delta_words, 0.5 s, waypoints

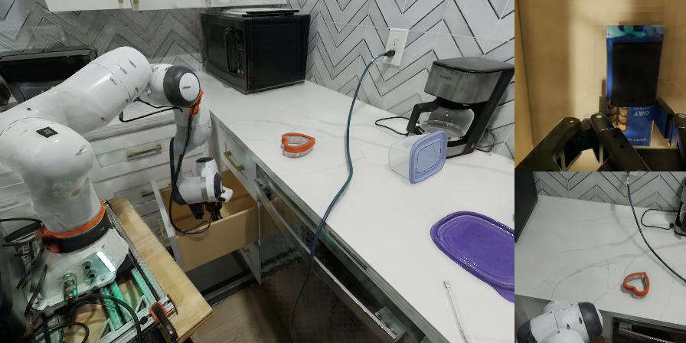R -196 867 812, 5 100 -8, -49 9 87, 46. Camera 418, -1 57 82, 100 2 0

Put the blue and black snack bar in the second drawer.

R left 7 down 14 away 1 tipaway 1 cw 1 tipleft 1 close 40
